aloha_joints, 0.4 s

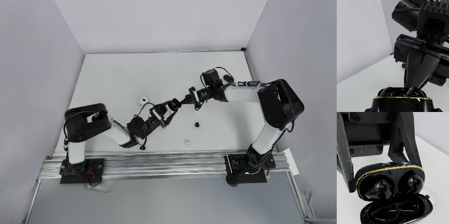R joints 31 100 53 3 -62 -67, 255 -71 154, -17 93 -32, 86 30 42, 0. L joints -69 115 38 84 -19 15, 221 -26 175, 64 -76 11, -73 -64 -23, 54. Camera -197 -12 876, 49 0 -87, -3 -100 -2
[-1.200, 2.014, 0.661, 1.472, -0.340, 0.262, 0.57, 0.547, 1.748, 0.931, 0.054, -1.082, -1.167, 0.00]

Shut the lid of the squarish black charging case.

[-1.200, 2.014, 0.661, 1.472, -0.340, 0.262, 0.45, 0.574, 1.715, 0.935, 0.041, -1.031, -1.142, 0.00]
